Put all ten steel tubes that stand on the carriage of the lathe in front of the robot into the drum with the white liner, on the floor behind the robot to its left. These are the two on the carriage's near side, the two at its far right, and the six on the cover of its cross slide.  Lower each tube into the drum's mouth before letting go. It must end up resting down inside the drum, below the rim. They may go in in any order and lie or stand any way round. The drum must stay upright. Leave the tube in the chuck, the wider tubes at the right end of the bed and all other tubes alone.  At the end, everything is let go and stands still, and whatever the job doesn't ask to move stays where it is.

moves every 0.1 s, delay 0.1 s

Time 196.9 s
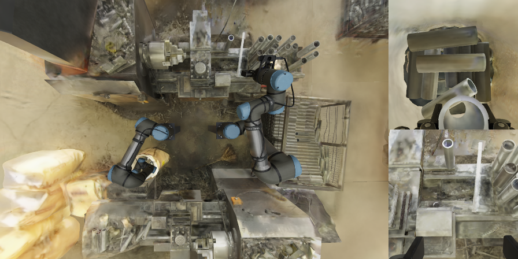C592 R585698334498587550600501502088 L343904121494600493421500561046

hold
L500500500500500500520
L500499500500500500520
L500499500500500500520
L500499500500500500515
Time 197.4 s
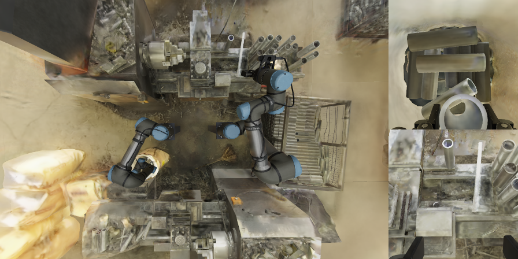C592 R585698334498587550600501502088 L343904121494600493421500561057

L500490500
L500481500
L500466500
L500457500
L500446499
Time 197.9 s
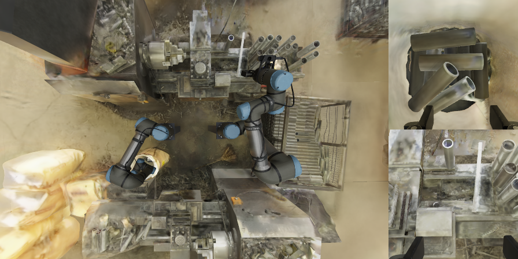C592 R585698334498587550600501502088 L343896121494600493421500561066

L499441499
L497439503500501500500
L494440508500502500500
L487444517500505500500
L482447523499506500500
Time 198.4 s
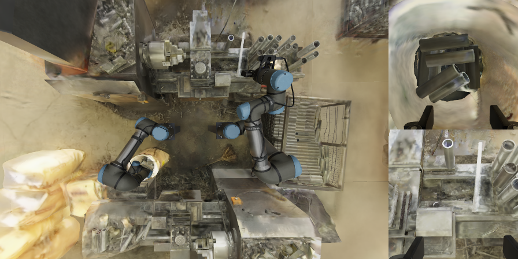C592 R585698334498587550600501502088 L341867124494600494422500563066

L477452530499508500500
L476454533500508500500
L475455534500509500500
L475455534500509500500
L478460530500508500500
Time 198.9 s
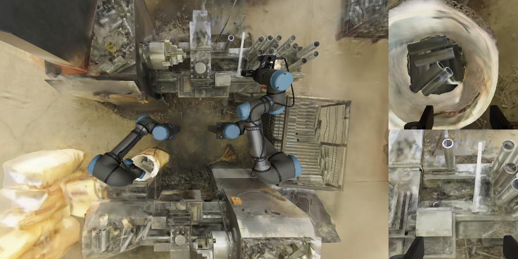C592 R585698334498587550600501502088 L331848137494600494430500572066

L481466527500507499500
L489481515500504500500
L495492507
hold
hold
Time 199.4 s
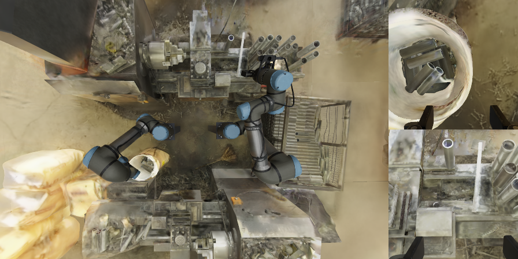C592 R585698334498587550600501502088 L325837145493600494436500577066

hold
L496495503500501500500
L483483512499505500500
L464463527499510501500
L445442546499516503500
L434423566499520504500
L431406589498524504500
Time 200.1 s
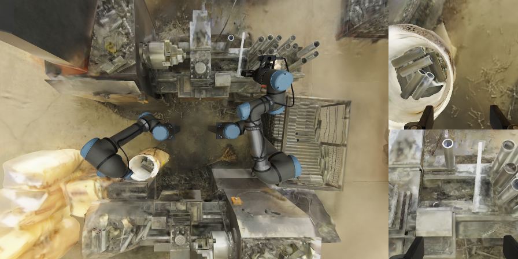C592 R585698334498587550600501502088 L311823157491599495447500585066

L436392612498527504500
L462427578499519503500
L473420591500520504500
L485405615500524504500
L488415602499521504500
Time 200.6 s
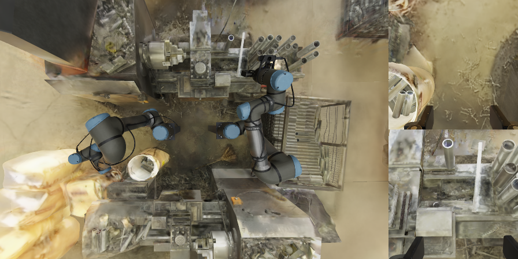C592 R585698334498587550600501502088 L287777206483599499485499599066

L507416604500521504500
L528406620500524504500
L525415606500521504500
L543421597500521504500
L565417599501523503500
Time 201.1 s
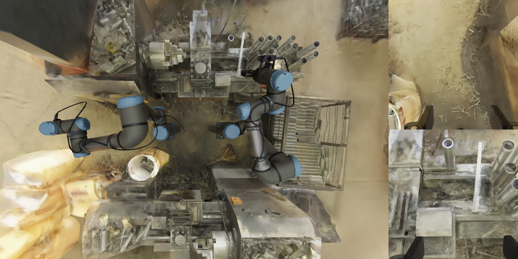C592 R585698334498587550600501502088 L294743249478598504516500599066

L558426587501520504500
L566436570501518503500
L579438565502519503500
L569445556501517503500
L564456540501514503500
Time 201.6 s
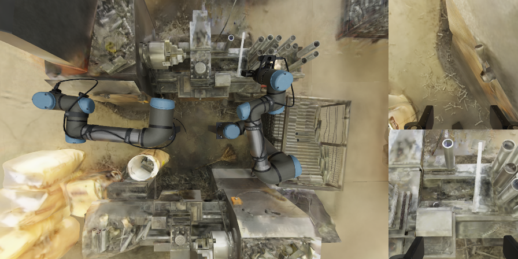C592 R585698334498587550600501502088 L325710287476596513547499588066

L563462532501513502500
L575456534502514502500
L546475517501508501500
L520489507500504501500
L504497502
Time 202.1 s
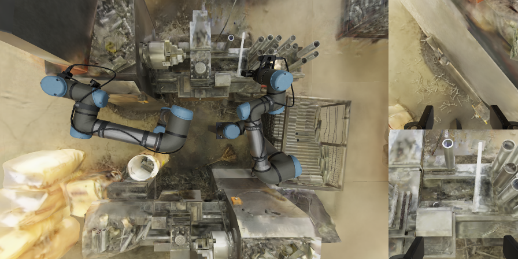C592 R585698334498587550600501502088 L351695300477595519561500579066

hold
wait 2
L500499503
L499498512500502500500
L497497525501506500500
L497496541501509501500
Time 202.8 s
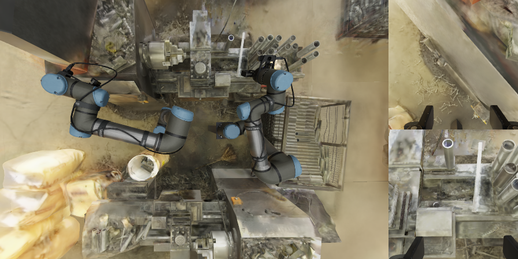C592 R585698334498587550600501502088 L351694303477595519563500577066

L499497556501512502500
L503498571501514502500
L510500585501517502500
L520502599502520501500
L534506612502522502500
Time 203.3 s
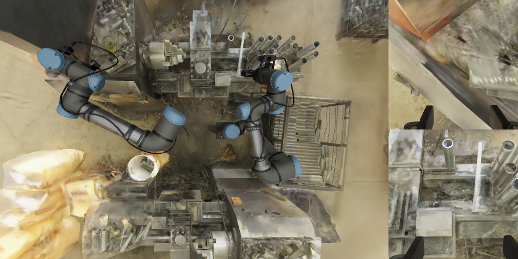C592 R585698334498587550600501502088 L352693333479594526579501562066

L549510621503523501500
L569516627503524502500
L589522629503525501500
L564516582502516501500
L577519579502516500500
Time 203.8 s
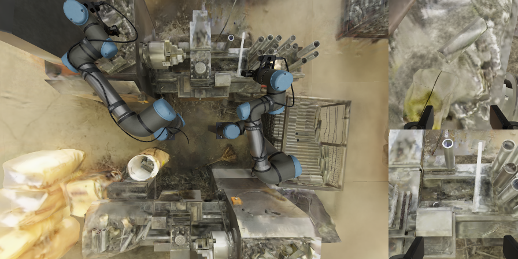C592 R585698334498587550600501502088 L382700393489592537597501526066

L603526586503519500500
L593524575502517500500
L603528565502516500500
L629533563503518500500
L615530554502517500500
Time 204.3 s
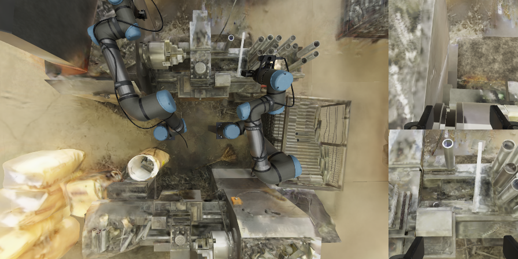C592 R585698334498587550600501502088 L420709422498591541600501503066

L619533540502516500500
L641539534502518499500
L626535528502515499500
L622535513502515499500
L637540503502516499500
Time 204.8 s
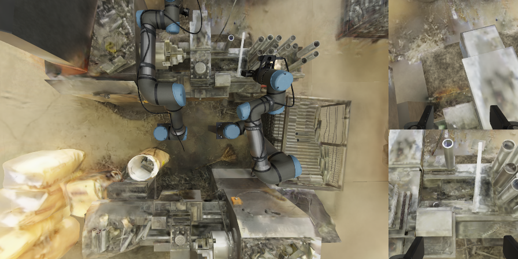C592 R585698334498587550600501502088 L480726442510589544597501476066

L621535501502514499500
L610533491501512499500
L616536481502513499500
L603532482501512499500
L587530478501510499500
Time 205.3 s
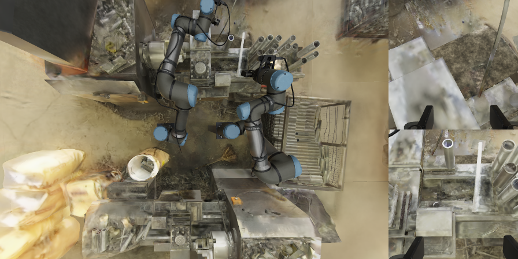C592 R585698334498587550600501502088 L540743438522588543588500453066

L585529474501510499500
L602536465501512499500
L572526471501508499500
L543516482500505499500
L518508492
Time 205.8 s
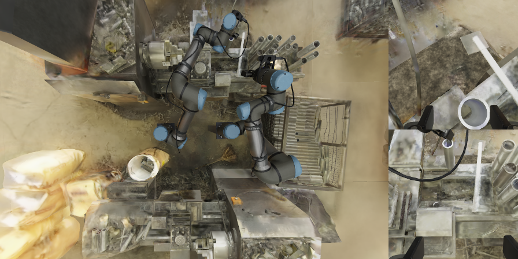C592 R585698334498587550600501502088 L574754427529586541581500442066

L504504498
L500502499
hold
hold
hold
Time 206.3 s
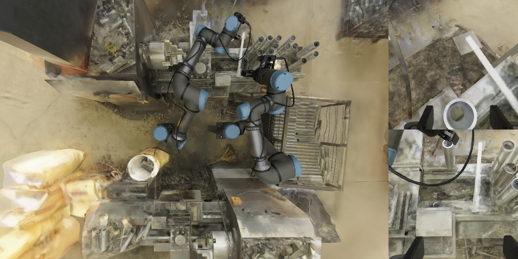C592 R585698334498587550600501502088 L575755427530587540581499441066

L501506501
L502512503500499501500
L502512503
L501512502
L500513500
L500518500
L499519500
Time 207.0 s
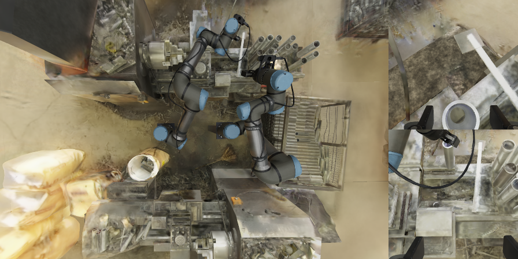C592 R585698334498587550600501502088 L575760428529587541581500442066

L500519500
L500519500
L500519500
L500513500
L499507500500500500460
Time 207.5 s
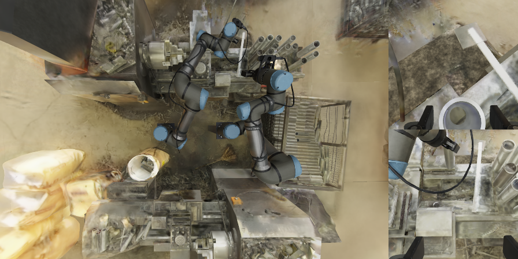C592 R585698334498587550600501502088 L575768428529587541581500442066

L500502500500500500460
L500502500500500500460
L500500500500500500460
L500500500500500500460
L500500500500500500460
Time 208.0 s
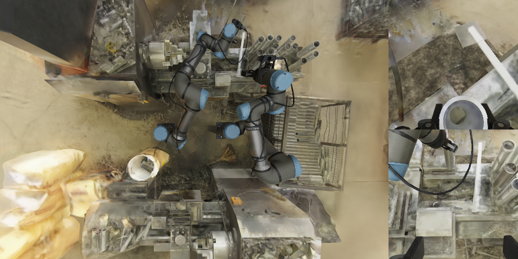C592 R585698334498587550600501502088 L575769428529587541581500442045

L500500500500500500460
hold
L500490500
L499481500
L497462499
L494449498
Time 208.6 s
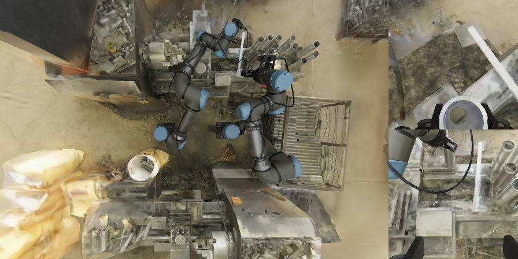C592 R585698334498587550600501502088 L575766427529587540581500442045

L487440494
L482438490501499500490
L477436487
L475438486501498500490
L474439486
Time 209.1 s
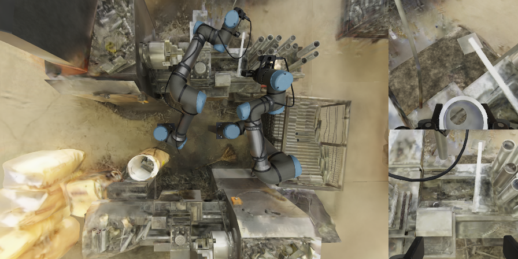C592 R585698334498587550600501502088 L567738423528587541582500443045

L474439486500498499490
L474439486
L474438486501498499490
L475437486
L475437486501498500490
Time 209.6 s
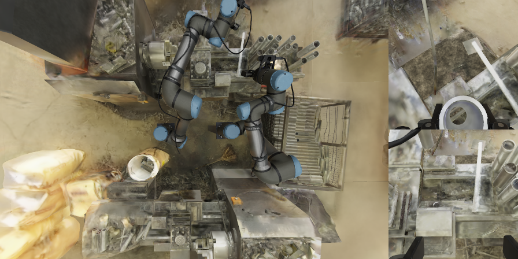C592 R585698334498587550600501502088 L557714416528587541583500445045

L477444488
L480451489
L488471494
L495485497
L499496500
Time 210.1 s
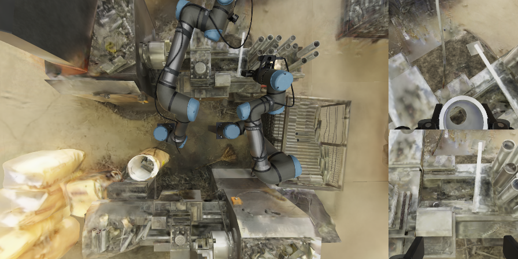C592 R585698334498587550600501502088 L548694412527587542584500446045

L499497500
L500497500
L500497500
L500497500
L500498500
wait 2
L494499501500498500490
L478496506499496500490
L453492512499494501490
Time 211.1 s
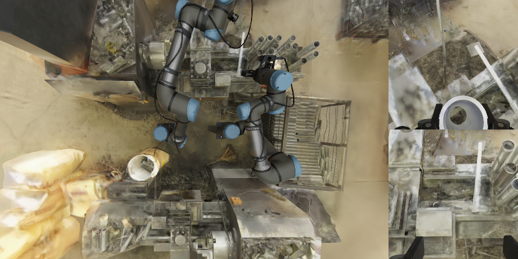C592 R585698334498587550600501502088 L546693412526587543585500448045

L426488517499491501490
L403484517499488502490
L382482515498485502490
L366481508497484502490
L353480497497482502490
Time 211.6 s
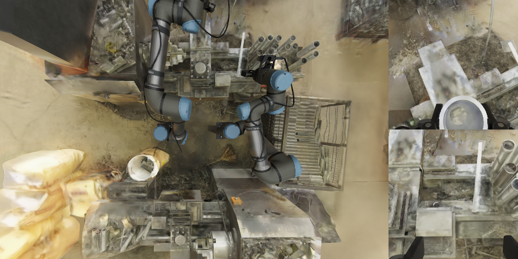C592 R585698334498587550600501502088 L507686418517588544593501462045

L344479484496480501490
L399487485497486501490
L398488475497485501490
L384489460497483501490
L396490464497485501490
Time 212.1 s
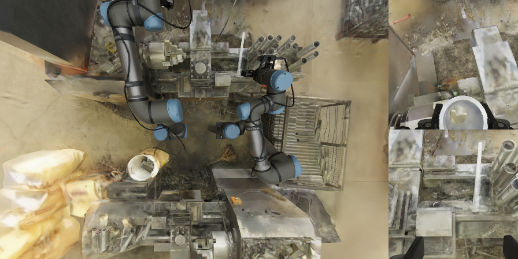C592 R585698334498587550600501502088 L450679410504590543599502488045

L405492454497485500490
L398493439497482500490
L408494445497483500490
L421495438497484499490
L420498424496482499490
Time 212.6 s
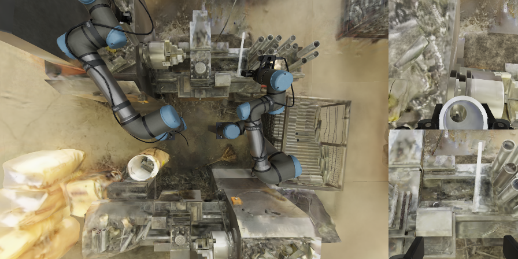C592 R585698334498587550600501502088 L405674385493592539599502514045

L398499391496475499490
L420502391496475499490
L436506391496476498490
L452508396496477497490
L466510402497479497490
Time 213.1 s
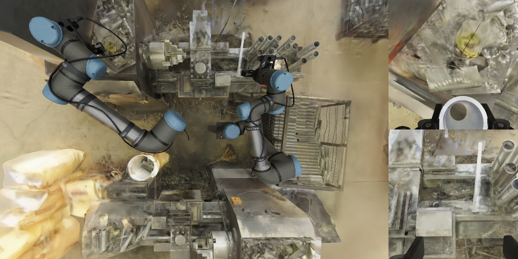C592 R585698334498587550600501502088 L367675333482595527585502552045

L478512413498480497490
L487513423498482498490
L494513435498484498490
L499513446499486498490
L501511458499489498490
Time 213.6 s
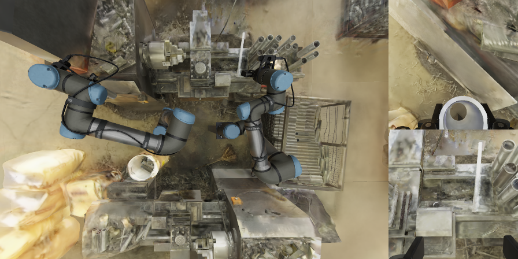C592 R585698334498587550600501502088 L362679301479596519569501572045

L502509471500492498490
L501506483499496498490
L501504493
L500502498
hold
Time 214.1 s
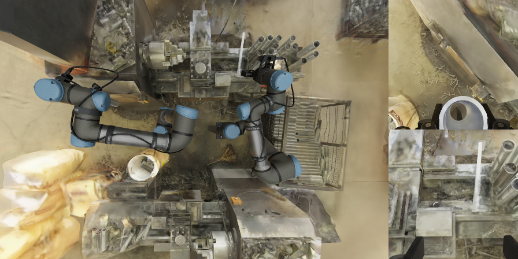C592 R585698334498587550600501502088 L363682291479596517562500578045

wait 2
L495503499500499500490
L480509495500496500490
L459518488500492499490
L437530477499488498490
L421541465499484498490
L409553450499481498490
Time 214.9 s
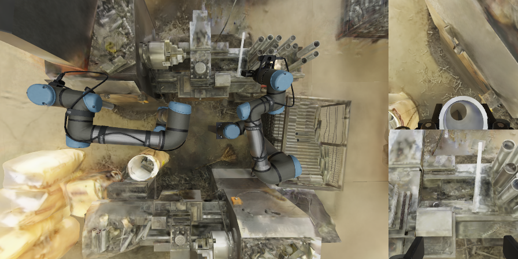C592 R585698334498587550600501502088 L347689285478597514553500585045

L402565432499478497490
L403576413499476497490
L410587395499474496490
L446559428500482498490
L456566418500481497490
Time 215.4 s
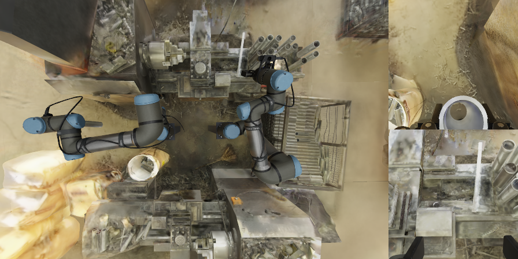C592 R585698334498587550600501502088 L303724244479598504516499599045

L462580398500478498490
L468572408500481497490
L484573407500481497490
L496586393501478497490
L499576403500480497490
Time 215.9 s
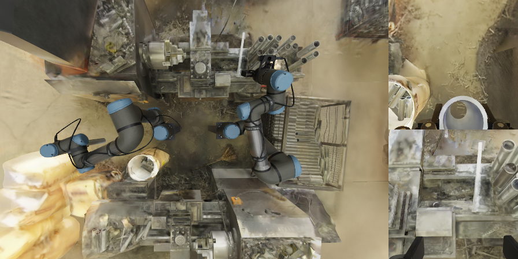C592 R585698334498587550600501502088 L293752208482598499490499599045

L514575411501481498490
L529584403501478498490
L528575415501481498490
L538570427501482497490
L550575427501480497490
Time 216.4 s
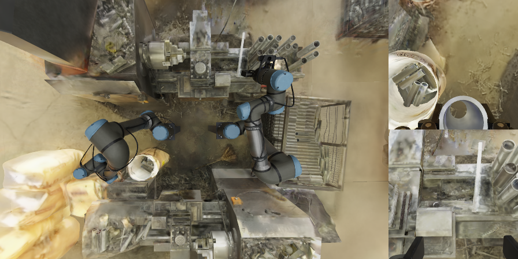C592 R585698334498587550600501502088 L302787165486599495459499591045

L547567435501482497490
L547559450501484498490
L555561452501484499490
L576577443502479498490
L567564460501482498490
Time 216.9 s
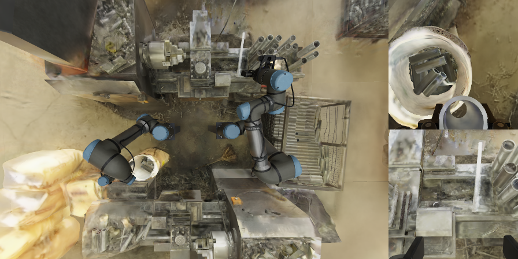C592 R585698334498587550600501502088 L326818137491599493434500575045

L556550473501485498490
L543537483501489498490
L527522491501493499490
L512510497501497500490
L503503501
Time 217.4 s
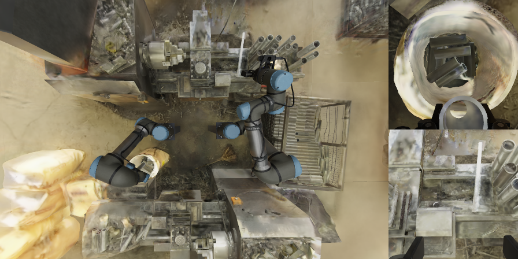C592 R585698334498587550600501502088 L347837127495600493421500562045

L500501502
L500501502
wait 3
L499507498
L496524492
L491548483
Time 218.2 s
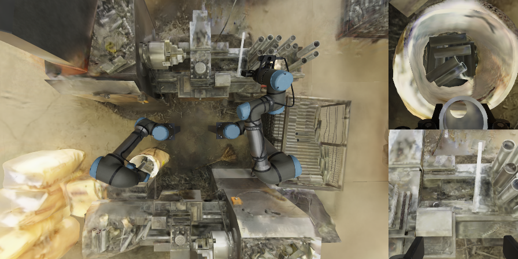C592 R585698334498587550600501502088 L347839126494600494421500561045

L488571479
L488589481
L490599488
L494602496
L498594503
